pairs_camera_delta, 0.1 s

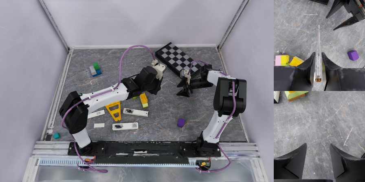R 251 -8 1009, -86 13 50, 16 -86 49, 53. L 115 -22 895, 62 -17 77, 73 50 -47, 13. Camera 953, -3 -49 -87

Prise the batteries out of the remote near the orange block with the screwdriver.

R: position x=-2 y=+1 z=-2 rotation rx=+0.1 ry=-0.1 rz=-0.1 grip=+1 | L: position x=-24 y=+26 z=+11 rotation rx=-17.6 ry=-9.3 rz=+2.5 grip=-13
